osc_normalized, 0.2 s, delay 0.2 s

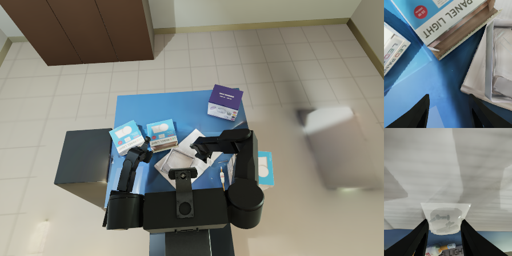R 381 -141 16, -25 -28 -92, 74 -67 0, 37. L 397 216 125, 38 -20 -90, -46 -89 0, 45. Camera -139 -20 1330, 50 -3 -87, -7 -100 -1

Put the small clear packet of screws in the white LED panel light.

[0.012, -0.011, 0.059, -0.005, -0.005, -0.001, 0.38, 0.000, 0.000, 0.000, 0.000, 0.000, 0.000, 0.08]
